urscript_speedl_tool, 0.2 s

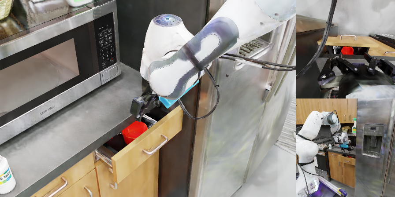R -2 680 776, -13 98 13, -64 1 -76, 88. Camera 720, 0 63 78, 100 0 0

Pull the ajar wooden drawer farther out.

speedl(in_tool([-0.021, 0.002, 0.022, 0.00, -0.01, 0.01]), a=5)
rq_move(1)
